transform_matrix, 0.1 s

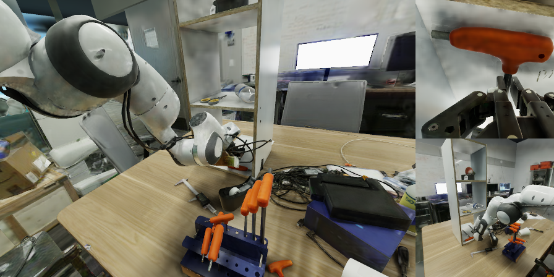R 837 17 46, 63 -13 -77, -5 98 -20, 9. Camera 204 -277 479, 73 53 -42, 55 -83 -8
matrix: -0.778 -0.047 0.627 0.837 -0.160 0.979 -0.125 0.017 -0.608 -0.198 -0.769 0.046; gripper: 0.009

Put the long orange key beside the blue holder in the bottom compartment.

matrix: -0.779 -0.042 0.625 0.833 -0.152 0.981 -0.123 0.018 -0.608 -0.191 -0.771 0.039; gripper: 0.000
